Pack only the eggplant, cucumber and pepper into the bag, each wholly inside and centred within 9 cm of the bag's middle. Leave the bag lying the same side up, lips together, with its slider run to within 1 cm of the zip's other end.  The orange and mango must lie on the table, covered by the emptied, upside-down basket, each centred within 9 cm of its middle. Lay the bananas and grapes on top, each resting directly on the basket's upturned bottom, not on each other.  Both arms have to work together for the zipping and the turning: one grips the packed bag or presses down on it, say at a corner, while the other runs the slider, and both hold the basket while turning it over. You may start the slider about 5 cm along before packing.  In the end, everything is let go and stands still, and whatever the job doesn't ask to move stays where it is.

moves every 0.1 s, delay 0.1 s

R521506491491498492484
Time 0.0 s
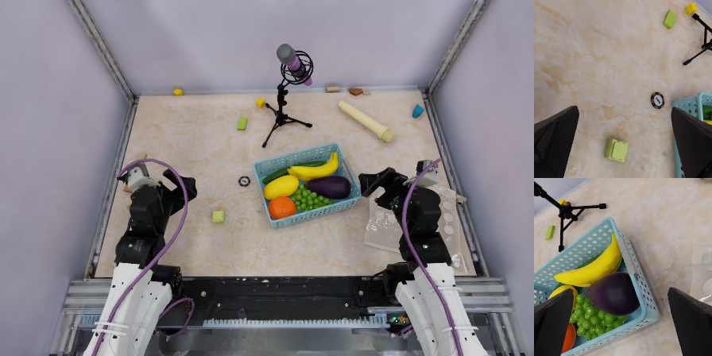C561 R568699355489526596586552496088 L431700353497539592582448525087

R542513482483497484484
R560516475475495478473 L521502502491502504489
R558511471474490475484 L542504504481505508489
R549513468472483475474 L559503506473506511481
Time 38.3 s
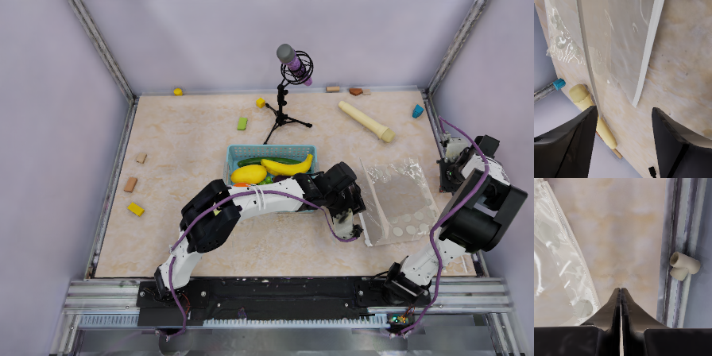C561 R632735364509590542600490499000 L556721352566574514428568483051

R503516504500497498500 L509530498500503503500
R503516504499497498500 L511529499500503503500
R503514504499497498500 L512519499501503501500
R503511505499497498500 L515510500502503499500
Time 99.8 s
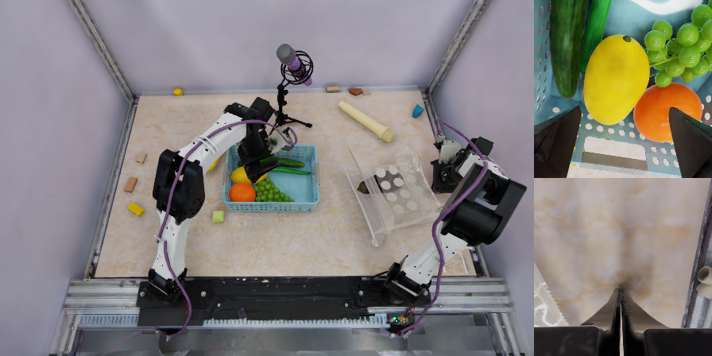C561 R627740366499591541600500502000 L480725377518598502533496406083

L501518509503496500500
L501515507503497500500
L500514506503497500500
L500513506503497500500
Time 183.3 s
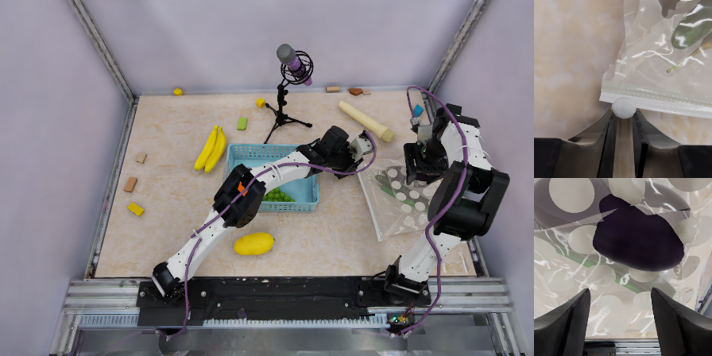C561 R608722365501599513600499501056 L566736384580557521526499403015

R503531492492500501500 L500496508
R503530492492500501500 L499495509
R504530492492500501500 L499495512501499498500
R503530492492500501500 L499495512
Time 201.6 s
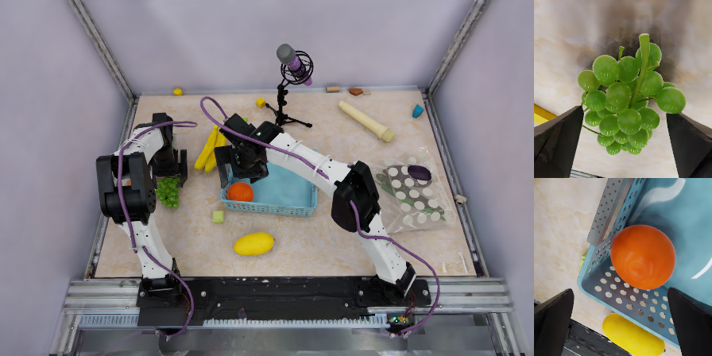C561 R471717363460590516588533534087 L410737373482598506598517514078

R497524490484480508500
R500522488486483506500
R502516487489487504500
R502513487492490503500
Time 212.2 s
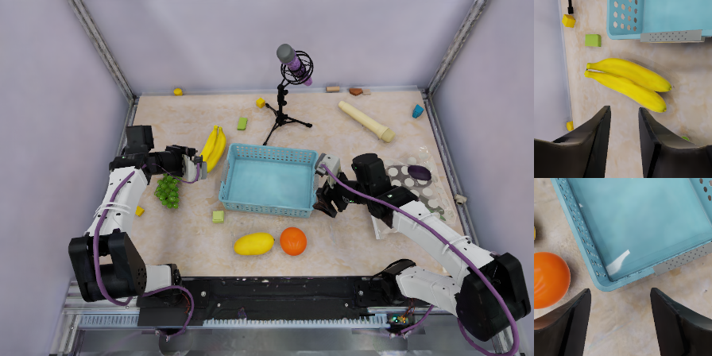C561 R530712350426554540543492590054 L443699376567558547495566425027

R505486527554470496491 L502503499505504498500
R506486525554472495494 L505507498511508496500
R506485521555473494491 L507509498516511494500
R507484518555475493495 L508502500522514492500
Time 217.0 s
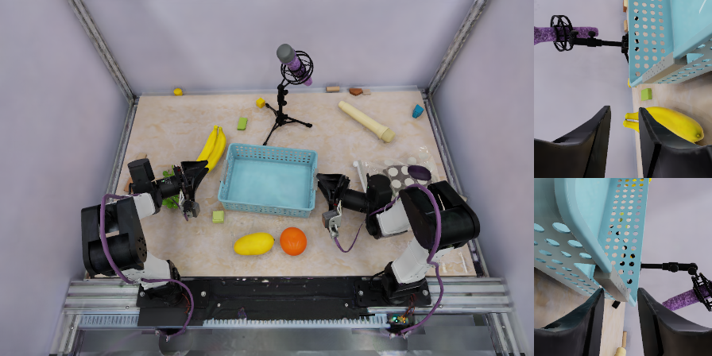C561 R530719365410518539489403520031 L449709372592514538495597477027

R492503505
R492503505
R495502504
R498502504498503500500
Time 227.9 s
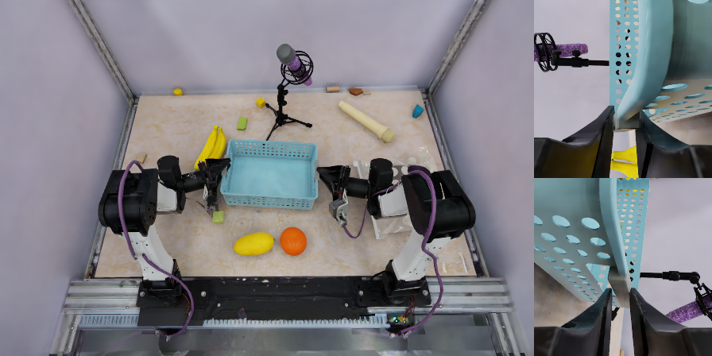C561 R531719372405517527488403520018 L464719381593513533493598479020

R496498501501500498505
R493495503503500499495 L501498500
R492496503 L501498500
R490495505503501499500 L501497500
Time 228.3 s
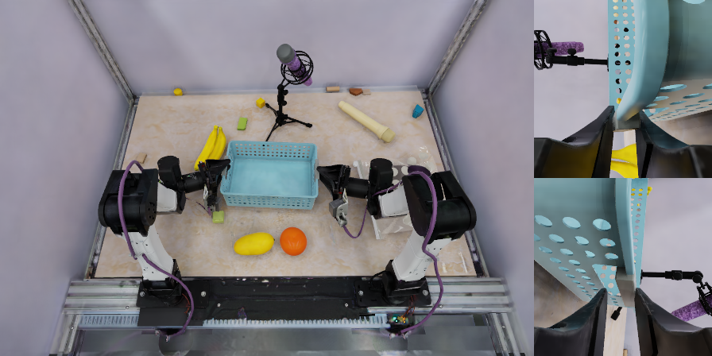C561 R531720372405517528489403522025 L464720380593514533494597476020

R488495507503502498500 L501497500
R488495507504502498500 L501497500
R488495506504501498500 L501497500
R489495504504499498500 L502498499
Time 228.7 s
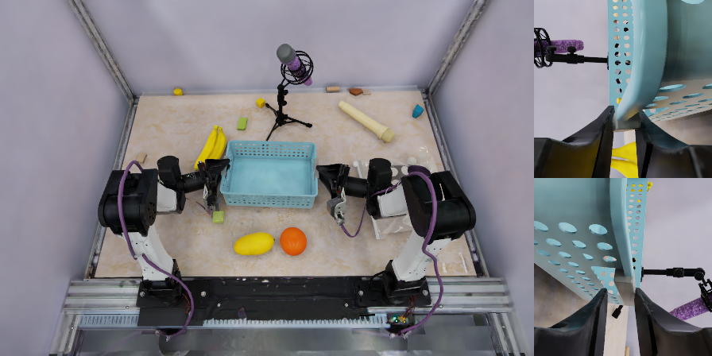C561 R531719373406518530489403524025 L463720381593514534494597476020

R490495503504498499494 L502498499
R490495503504498499494 L502498499
R490495502504498499488 L502498499
R490497502504498499491 L502498499
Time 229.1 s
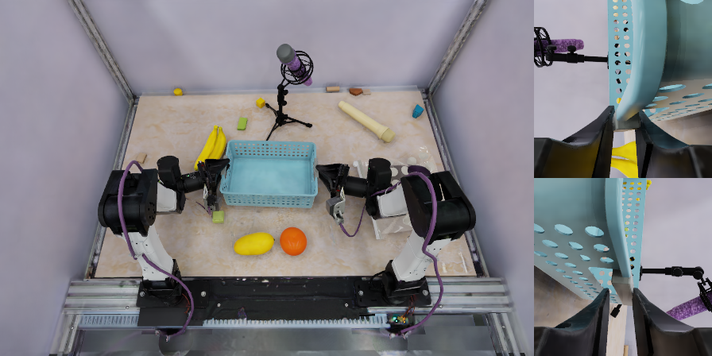C561 R530719374406518531489403523019 L463720381593514534494597477020

R490497502503498499493 L502498499
R491499501502498498500 L501498499
R491499501503498498500 L501498499
R491499501503498498500 L501498500
R491499501502498498504 L502498499
R491499501502498498500 L501498499
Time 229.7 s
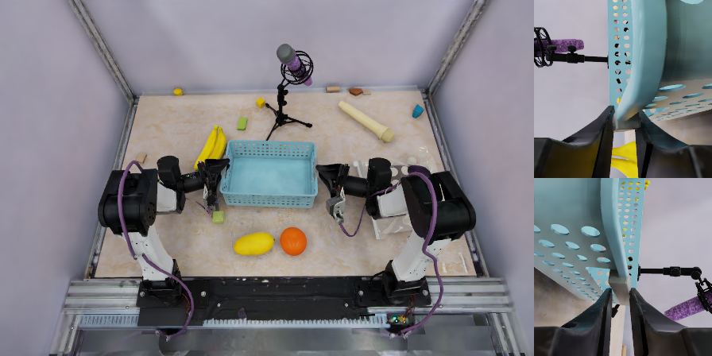C561 R530718374406517531489403522016 L463719381593514534493597477020

R491499501503498498500
R490499501503498498500
R491499501502498498500 L501498499
R491499501503498498500 L501498499501501499504
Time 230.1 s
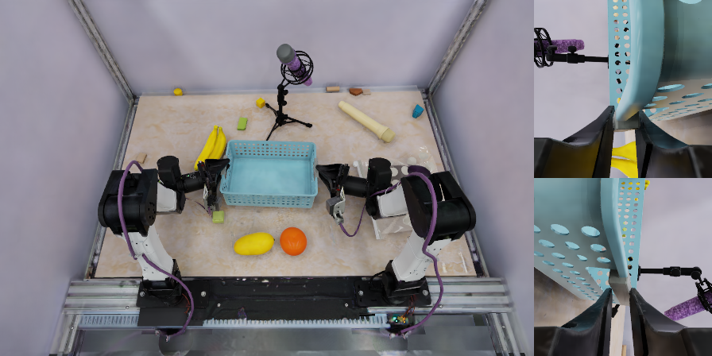C561 R530718374407517531489403522016 L463719381593514534493597477019

R491499501502498498500 L501498499
R491499501503498498500 L501498499
R490499501502498499500 L501500499
R490499501502498499500
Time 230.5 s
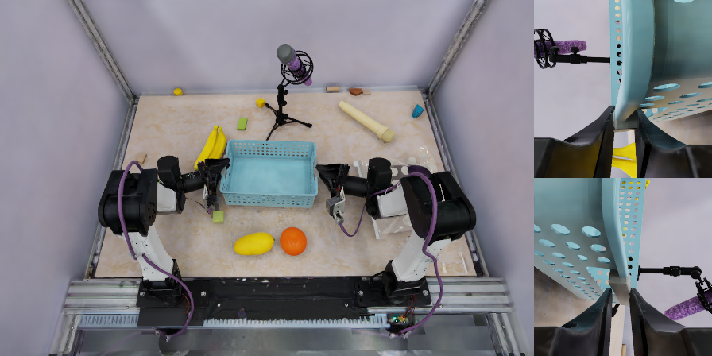C561 R531718374407518531489403522016 L463719381593514534493598479018

R490499501502498499500
R490499501502498499500 L501502499498501500504
R490499501503498498500 L501502499
R490499501503498498500 L501502499
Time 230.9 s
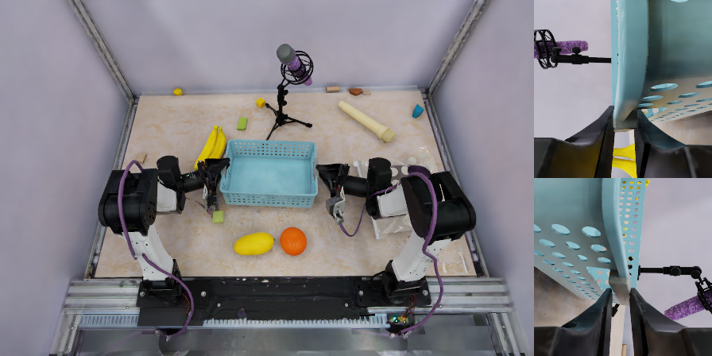C561 R531718374407518531489403522016 L463719381593513534494598479018

R490499501503498498500 L500502499
R490499501502498499500 L500502499
R490499501503498499500 L500502499
R490499501503498499500 L501502499
R491499501503497498500 L501502498
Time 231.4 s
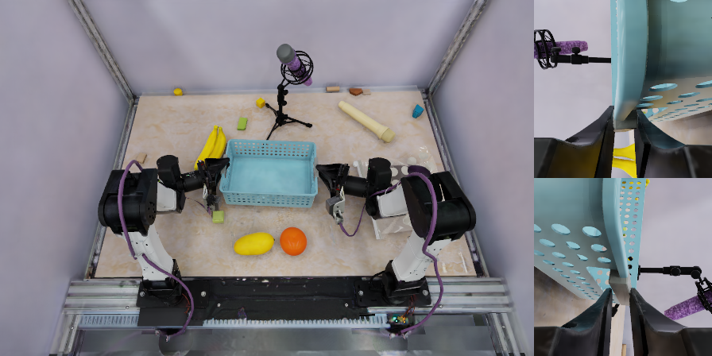C561 R530718374407518531489403522016 L463719381593514534493598479018

R491499501503497498500 L500501498
R491499500503497498500
R491499500503497498500
R491499500503497498500
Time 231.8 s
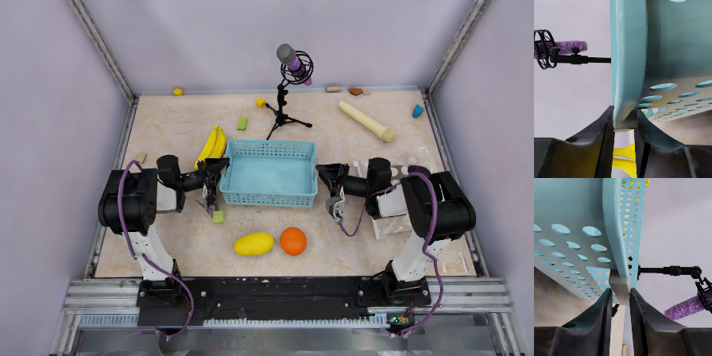C561 R530718374407518531489403522016 L463719381593514534493598479018

R491499500503497498500
R491499501503497498500
R491499500503497498500
R491500500503497498500
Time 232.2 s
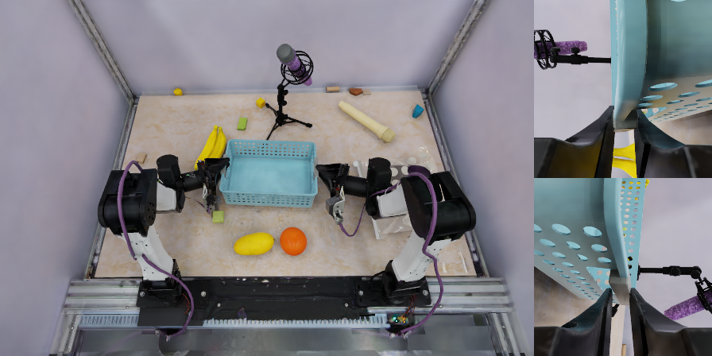C561 R530718374407517531489403522016 L463719381593514534493598479018

R490498501502497498508
R490497502503497498500
R489495503503497498514
R489494504503497498511
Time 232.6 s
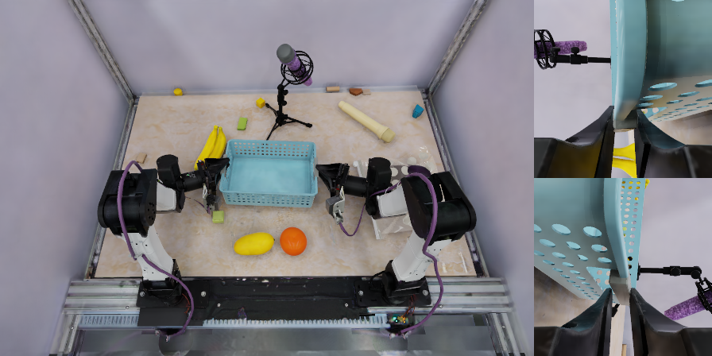C561 R530718374407518531489403523019 L463719381593514534493597479017

R489493504504497499507
R489490505506497499500
R489490504506497499500
R490490504506497499500
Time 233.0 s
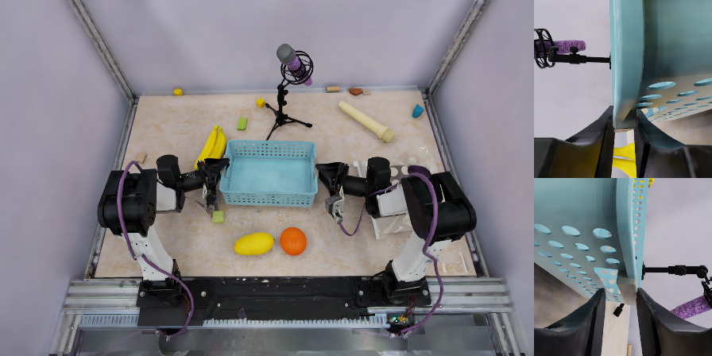C561 R530719374407519531489404525028 L463719381593514534493597478017

R489490504506497499500
R489490504506497499500
R489490504506497499500
R489490504506497499500
R489490504506497499500
R489490504506497499500
R490488504506497499500
R490486504506497499500
R491484503507497499500
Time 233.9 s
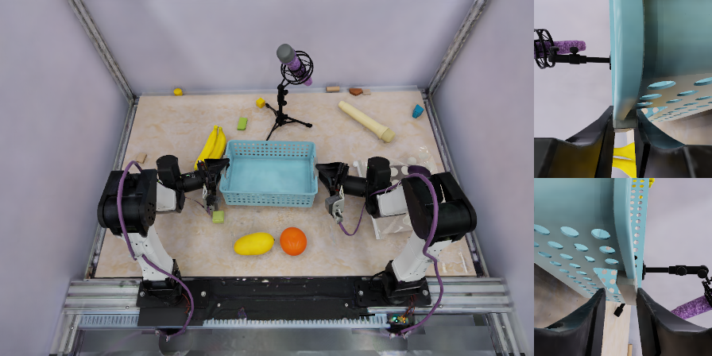C561 R530719374407520531489404526028 L463719381593514534493597478017

R491482503507497499500
R491483504508497500500
R491483505509497500500
R491483506510497500500
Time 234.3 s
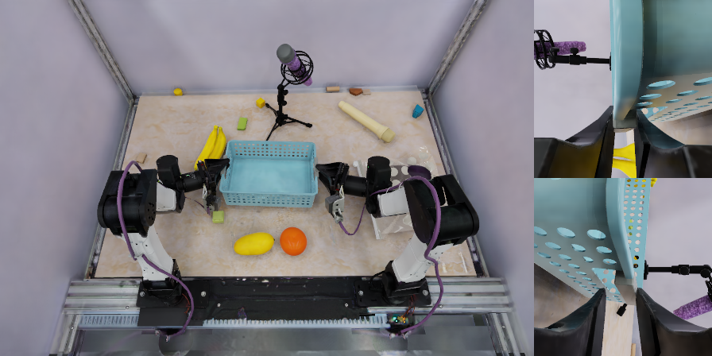C561 R530719374407521531488405529028 L463719381593514533493597478017

R491483506510497500500
R491483506510497500500
R491483506510497500500
R491483506510497500500
R491483506510497500500
R491483506510497500500
R491483506510497500500
R491483506510497500500
R492485505509497500500
R495485504509497500500
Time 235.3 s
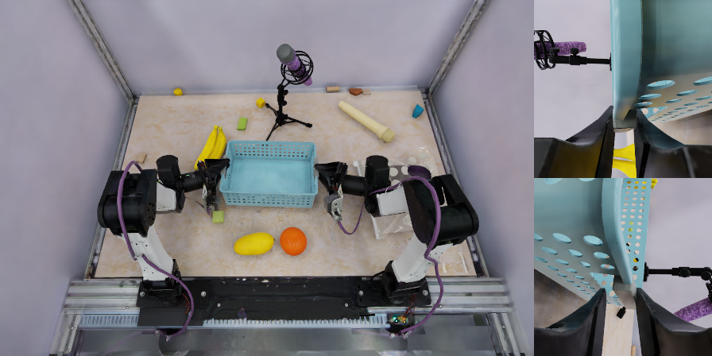C561 R529719374407521530487405529027 L463719381593514533494597478017

R499486505509498500500 L500501502
R500487505508499500500 L499501502
R500489503507499501500 L499501502
R500491502505499501500 L499501502
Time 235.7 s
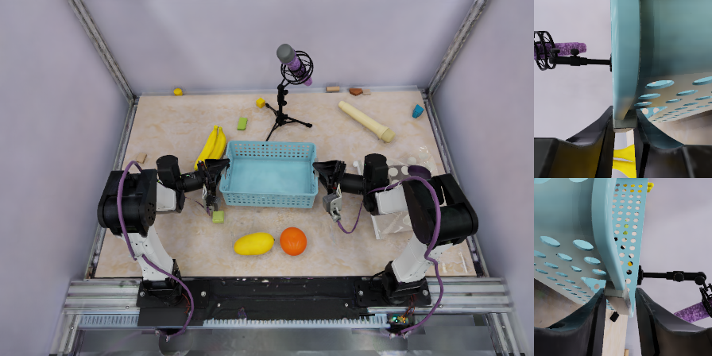C561 R528717375407521530487404525027 L463719381593514533494597478017

R501492501504499501500 L499501502
R500493500503499501500 L499501502
R499494500503499501500 L499501502
R499494500 L499501502
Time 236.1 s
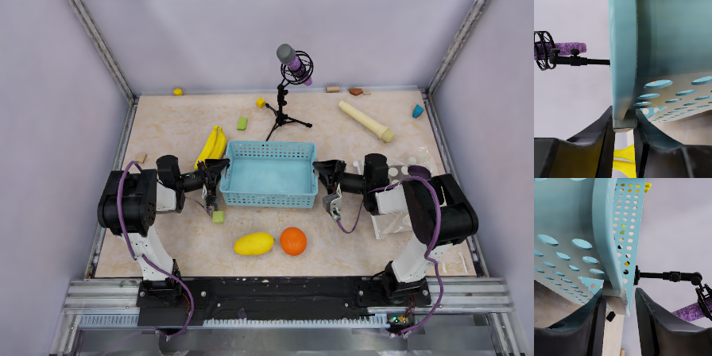C561 R528717375407520530486404523027 L463719381593514533494597478016

R499495500 L499502502
R499496499 L499502501500499500504
R499496499 L499502501
R500498499 L500502501
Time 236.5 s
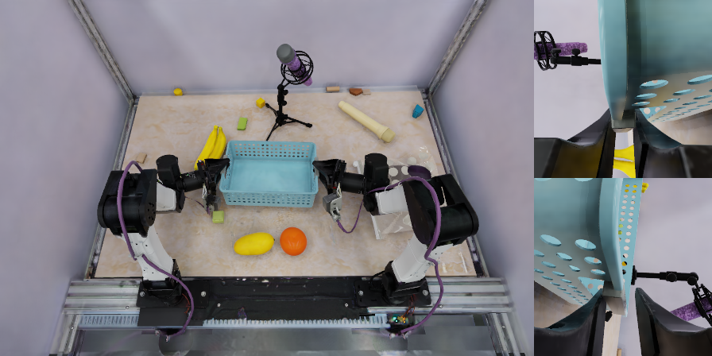C561 R528715375407519530487403521027 L463718381593513533494598479015

L500503500
L500504500499499500504
R500502499 L500504500
R500502499 L499504500
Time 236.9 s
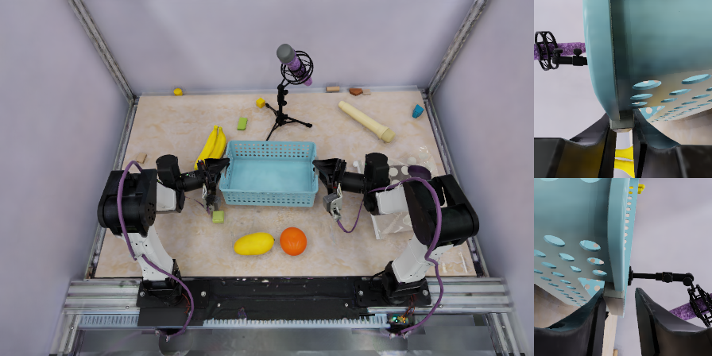C561 R528715375406518530487403520027 L463718381593513533494598479014

R500502499 L499504500
R500502499 L499503500
R500502499 L499503500
R500504499499500500494 L499503499
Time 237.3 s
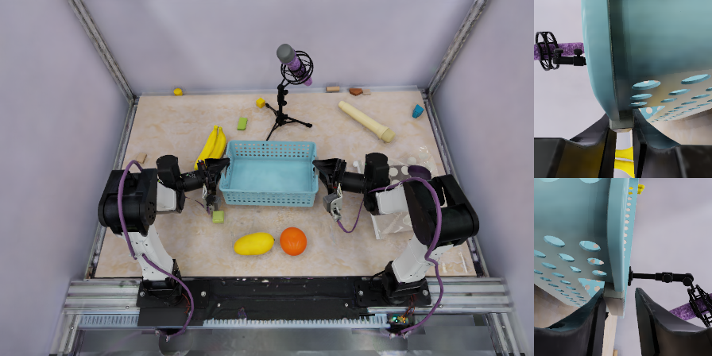C561 R528715375406518530487403520027 L463718381593513533494598480014

R500507499499500500494 L500503499
R500506499499500500488 L500502499
R500506499499500500488 L500502499
R500507499499500500489 L500502499
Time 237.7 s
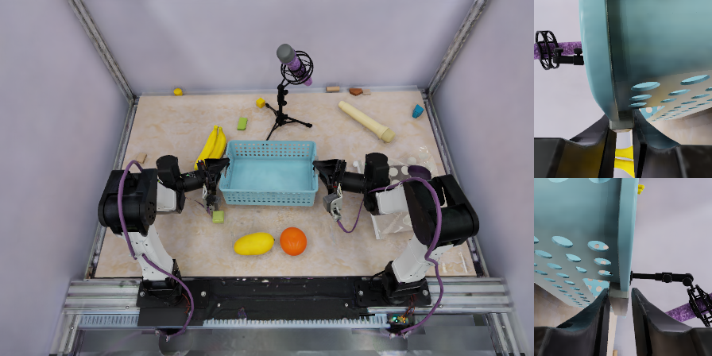C561 R528715375406518530487403520015 L463718381593513534494598480014

R500507499499500500492 L500502499
R500507499499500500495 L500502499
R500507499498500500495 L500502499
R500505498498500500504 L500501499
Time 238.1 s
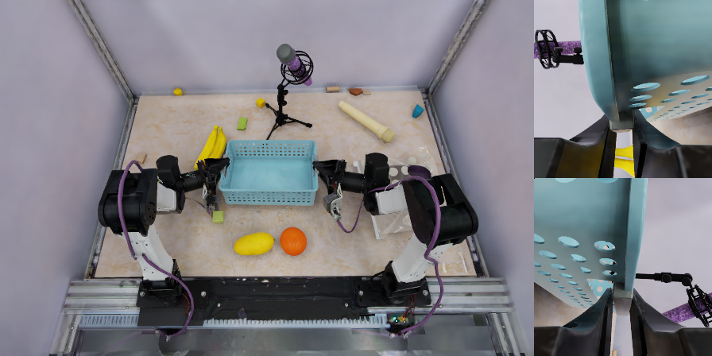C561 R528715375406518530488403519015 L463718381593513534494598480014

R500503498 L500500499
R500500498 L500497499
R500497498497501499500 L500494499
R500492498492502500500 L500490499493500499500
R500488498488503501500 L500486499488500498500
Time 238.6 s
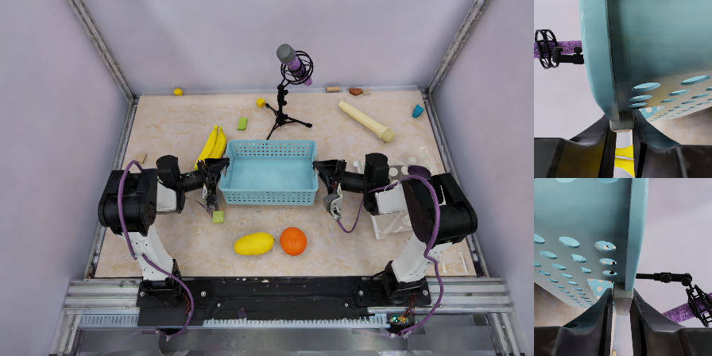C561 R528715375406518530488403519015 L463718381593513534494598479014

R501483499483504502500 L500481499484499497500
R501481502481505503500 L499478501482499496500
R501478504480505503500 L499474502480498496500
R501477503479506503500 L498471503480497496500
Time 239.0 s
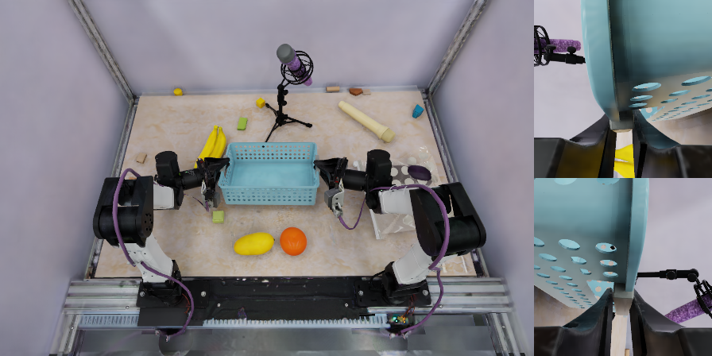C561 R528711374406519529492407535014 L464715380593517532496593463014

R501477503479506503500 L498468503480497495500
R500475502479506503500 L498467503480496495500
R500474503479506503500 L497464504481496495500
R500473502479506503500 L497461505482496496500
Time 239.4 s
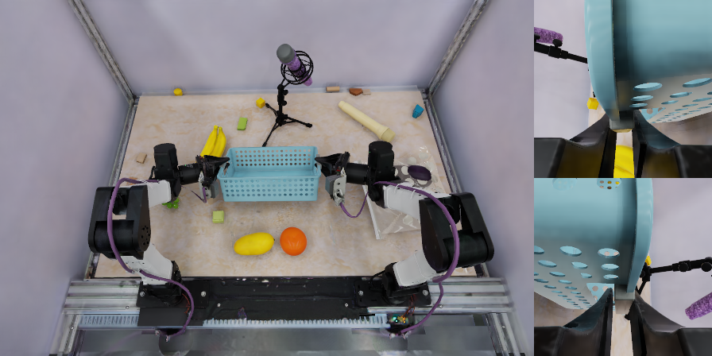C561 R529707375407522529498417556014 L464712379594521528501580440014

R500472500480506503500 L497460504483495496500
R500473499480507504500 L497460502483495496500
R500475496479507504500 L497464499482494495500
R500477494479507504500 L496466498481494495500
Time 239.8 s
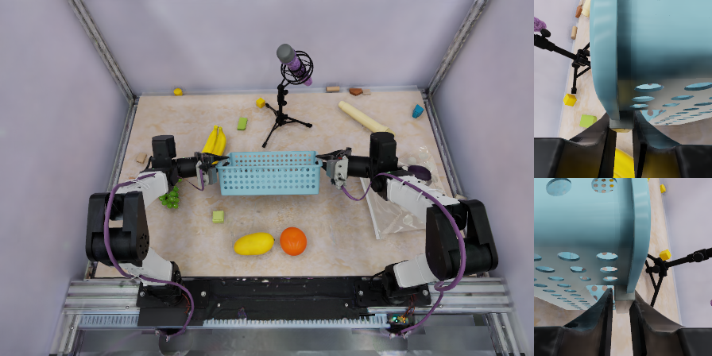C561 R529703374407525528504433574014 L464708377593524526505563422015

R500479492479507504500 L497469495481493495500
R500479491479507504500 L497471494481493495500
R501480489479508504500 L497473491481492495500
R501480488479508504500 L497474491481492495500
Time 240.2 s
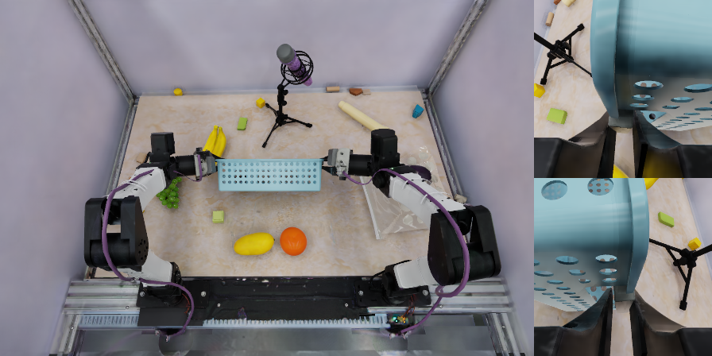C561 R529703370408529526511455589015 L464707373593527524511540409015

R501480487479508504500 L497474490481491495500
R501479487479508504500 L497474489481491496500
R501479486480509504500 L497474488481491496500
R501479485479509504500 L497475487480491496500
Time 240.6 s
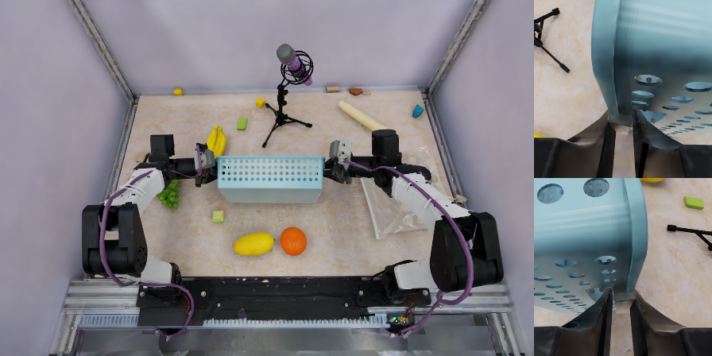C561 R530703364408531524519481596016 L465707367593530522518515403016

R502480483479509504500 L498475485480490495500
R502482482479509503500 L498476484480490495500
R502483482479509503500 L498477483481489496504
R503484481479508503500 L498480480480490495500
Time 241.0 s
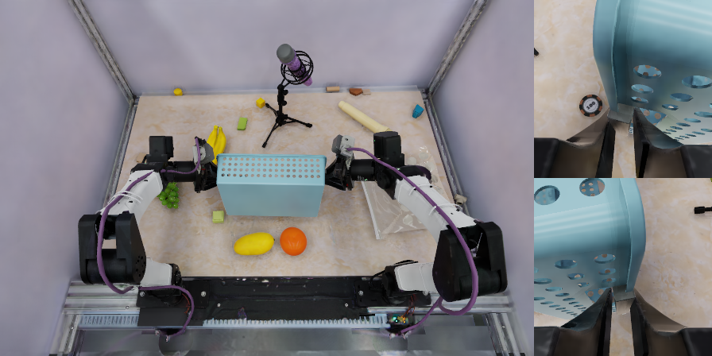C561 R530702357409534522526506596016 L465705360592533521526490404017

R503485480478508503500 L499483478479490495500
R503487479477508503504 L499484477479490495500
R503487478478508502500 L499484477479490495500
R504487478478509502500 L500483477480490495500
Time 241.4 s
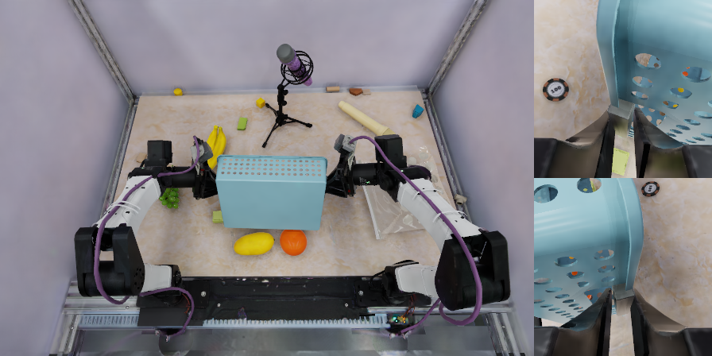C561 R530702350409536519531531590017 L465705352591536520533466412017

R504489477478509502500 L500482478480490494500
R505491477477509501500 L501483478481489494500
R505494477477508501500 L501483479481489494500
R505497476477508501500 L501483479481489494500
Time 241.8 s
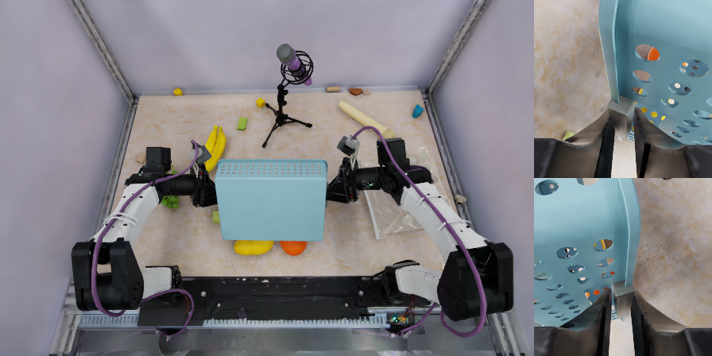C561 R530700343409538516535552578017 L465705344590539520540446426018

R506498477477508500500 L501481481482490494500
R507499477477508499500 L502481482483490493504
R507504477477508499500 L502483483484490493500
R507508477476508498500 L502484484484490493500
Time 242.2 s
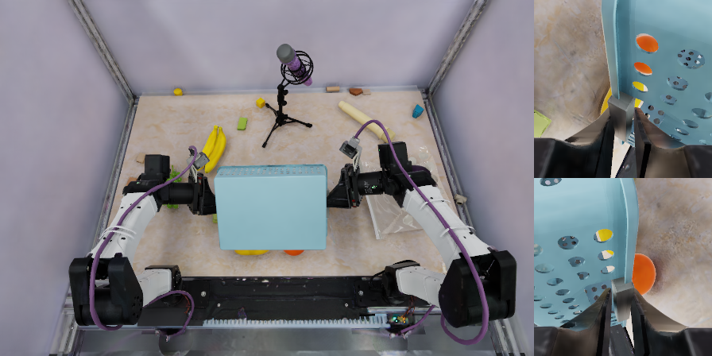C561 R530698337408538512537569563017 L465705337589542519545431444018

R507514479477508497500 L502487487485491492500
R508518480477508496500 L503489490486491492500
R508524481477508495500 L503493492487491491500
R508528482477508495500 L503494495489490491500
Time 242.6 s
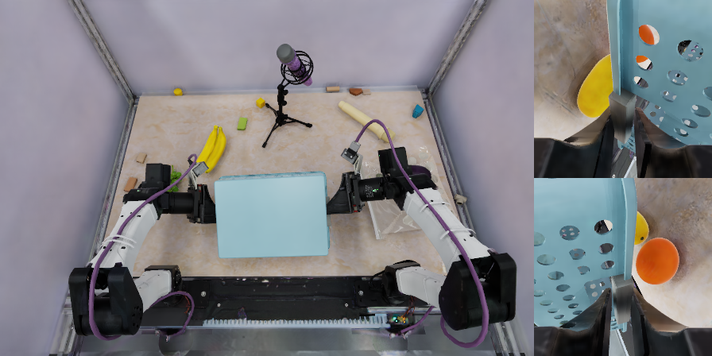C561 R531700331408538508538581545017 L465709330588545516548420464019

R508532485478507494500 L503496499491490491500
R508536488478507494500 L502498504492490491500
R508539492480507493500 L502500510494490491500
R508541493481507493500 L501501515496490491500
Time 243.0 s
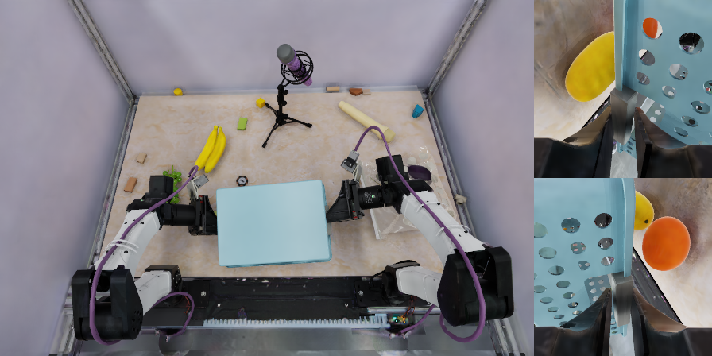C561 R531707328408539504539588526017 L465716323587548513549414486019

R507542495482506493500 L501503520498490491500
R507543497483506492500 L501503524500490491504
R507543497487505492500 L500504528504491491500
R507543497491504493500 L500505529508492492500
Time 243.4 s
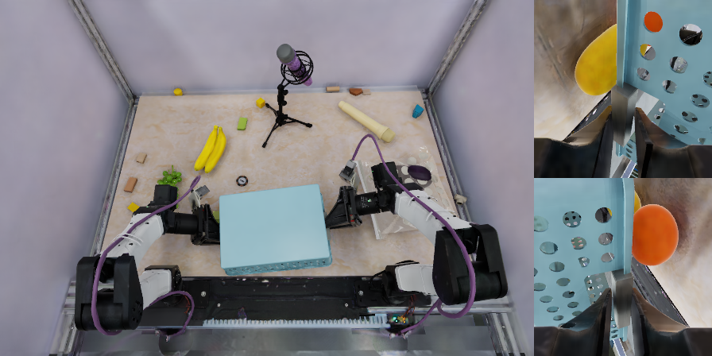C561 R531716327409541501540591509017 L465724321586549510549413505020

R506542497496503493500 L500505530513494492500
R506541498498502493500 L500505531516495492500
R506539498500501493500 L500504533518496493500
R506536498500501493500 L500501534519497493500
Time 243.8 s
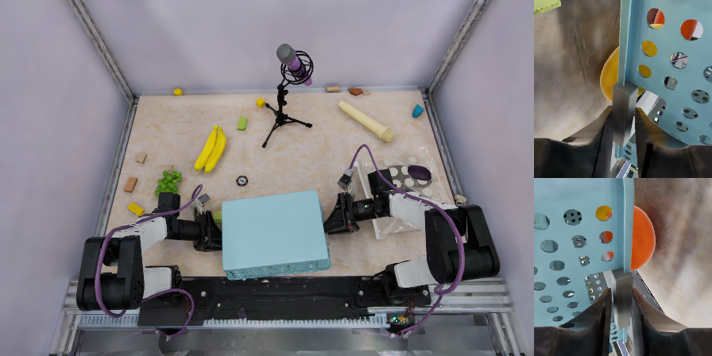C561 R531726327409541500541591504017 L465733319586550510548413511020

R506529498501501493500 L500494534519497493500
R506527497501501493500 L500492534519498493500
R506525497501501493500 L500490533519498493500
R506525495499501493500 L500491532518498493500
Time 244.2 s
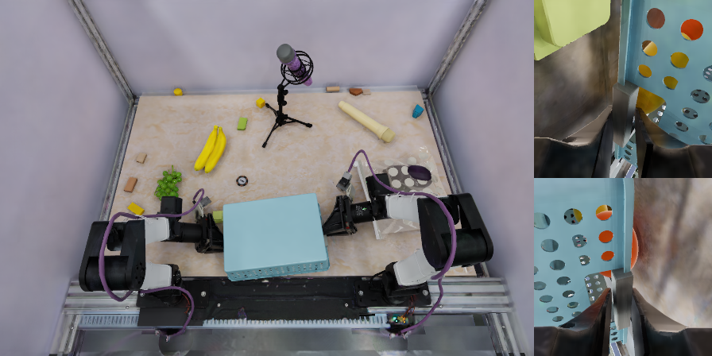C561 R531730328409541501541591506017 L465738320586550511549413510020

R506522494499501493500 L500489530517498492500
R506521494499501493500 L500488530518498492500
R506521494499500493500 L500490530518498493500
R506522493498500493500 L499492529518498495500
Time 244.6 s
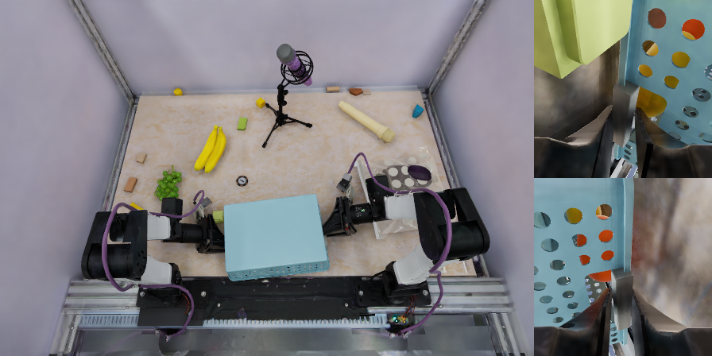C561 R532733328409541503541591506017 L466739321588547512546412510020

R505522491497500493500 L499494529518498496500
R505520491498499493500 L498495529518498498500
R504517490498499493500 L497495529518498499500
R504514489498499493500 L497495528518498500500
